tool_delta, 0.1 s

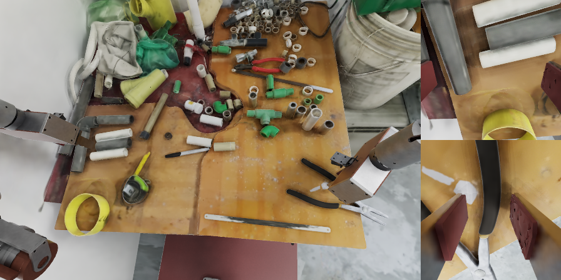R 238 566 86, -11 99 -9, 71 14 69, 35. L -452 483 193, 2 100 3, 99 -1 -16, 84. Camera 589, -14 93 35, 99 15 0

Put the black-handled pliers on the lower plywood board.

R500500502499499501499 L500500500
